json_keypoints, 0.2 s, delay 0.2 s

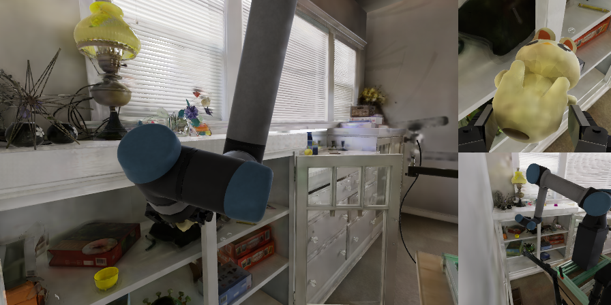R 574 225 209, 47 -60 -65, -79 -62 0, 53. Camera 193 554 421, 61 -79 -11, -79 -61 -2
{"arm": {"points": [518.4, 297.0, 287.5, 603.3, 248.0, 209.2, 545.6, 202.6, 209.4]}}

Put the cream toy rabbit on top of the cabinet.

{"arm": {"points": [471.9, 248.8, 385.7, 551.6, 202.0, 307.3, 529.6, 176.7, 307.3]}}
